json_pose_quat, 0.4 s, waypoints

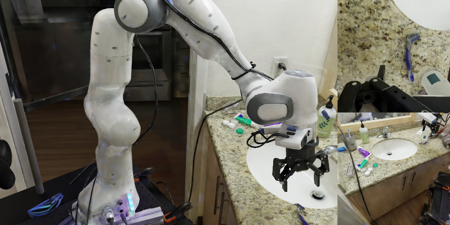R 384 -408 108, 6 -19 -98, 85 -51 15, 88. Camera -323 -759 733, 50 72 -48, 82 -57 0
{"arm": {"position": [0.384, -0.408, 0.108], "rotation": [0.099, 0.869, 0.484, -0.022], "gripper": 0.088}}

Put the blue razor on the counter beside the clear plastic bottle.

{"done": true}
